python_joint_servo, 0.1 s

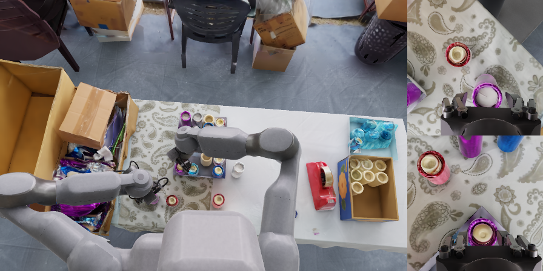R joints 29 78 -90 86 30 -23 -53, 397 80 63, -11 13 -98, 74 67 1, 48. L joints -33 -31 96 -131 12 25 63, 258 202 101, 0 -1 -100, -67 74 0, 70. Camera 70 -21 1326, 36 0 -93, 2 -100 1
right.servo_j([0.506, 1.362, -1.565, 1.493, 0.517, -0.400, -0.927])
right.gripper.move(0.048)
left.servo_j([-0.575, -0.534, 1.678, -2.283, 0.211, 0.429, 1.094])
left.gripper.move(0.070)

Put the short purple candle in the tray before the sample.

right.servo_j([0.476, 1.361, -1.558, 1.477, 0.488, -0.399, -0.931])
right.gripper.move(0.031)
left.servo_j([-0.557, -0.546, 1.689, -2.270, 0.227, 0.437, 1.080])
left.gripper.move(0.058)
